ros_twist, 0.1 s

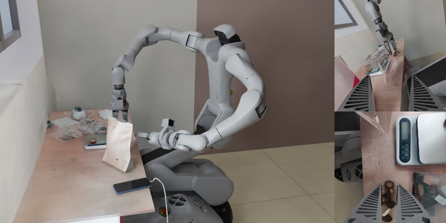R 233 -264 31, 2 8 -100, 98 -22 0, 40. L 196 106 118, 22 -92 -32, -89 -5 -46, 103. Base. Camera 664 1619 834, -34 -88 -34, -93 36 0

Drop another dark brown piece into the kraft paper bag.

right_twist: {linear: {x: 0.002, y: 0.014, z: -0.025}, angular: {x: 0.00, y: 0.00, z: 0.00}}
right_gripper: {position: 0.042}
left_twist: {linear: {x: 0.000, y: 0.000, z: 0.000}, angular: {x: 0.00, y: 0.00, z: 0.00}}
left_gripper: {position: 0.104}
cmd_vel: {linear: {x: 0.000, y: 0.000}, angular: {z: 0.00}}
